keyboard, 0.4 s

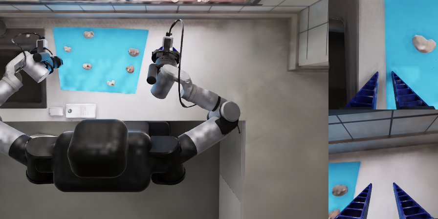R 37 1256 187, 5 79 61, 100 0 -8, 45. L -521 1400 136, -3 98 20, 99 0 11, 29. Camera 1417, 2 100 -7, 100 -2 0

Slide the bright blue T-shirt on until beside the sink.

R> x1 L> a1 r1 z2
